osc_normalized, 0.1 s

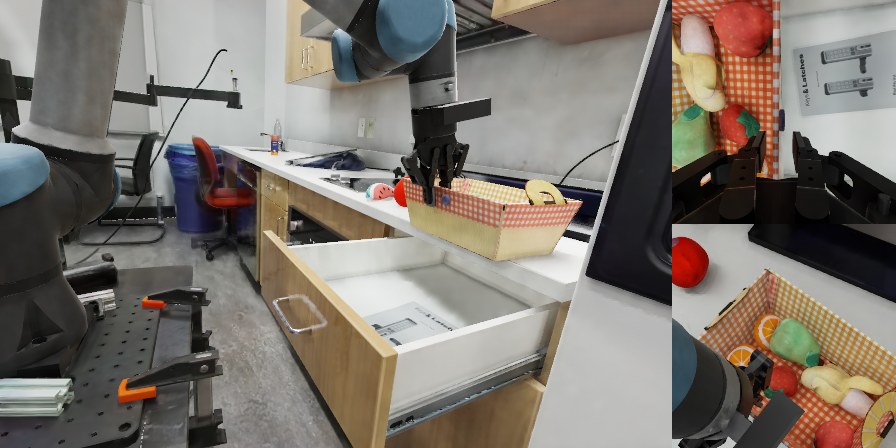R 623 16 86, 24 0 -97, -97 -2 -24, 25. Camera 217 -464 175, 38 89 -26, 92 -38 7

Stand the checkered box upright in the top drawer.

[-0.002, -0.003, 0.000, 0.006, 0.002, 0.000, 1.00]
